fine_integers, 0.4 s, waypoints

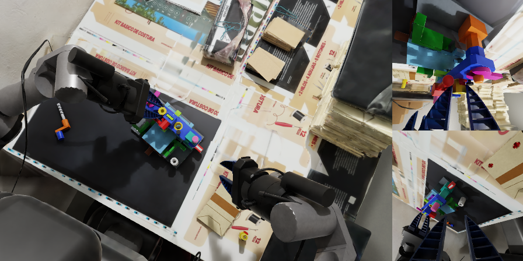R 318 -200 178, 14 55 -82, -83 -38 -40, 31. L 403 36 127, 20 -59 -79, 95 30 1, 22. Camera 229 -168 971, 19 10 -98, 44 -90 0
31843,-19952,17764,-22068,12719,2187,3082,40258,3565,12666,15084,20576,-5094,2247

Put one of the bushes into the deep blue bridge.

31841,-19945,17772,-22064,12720,2185,3128,40466,3604,12575,18325,18397,-6201,868
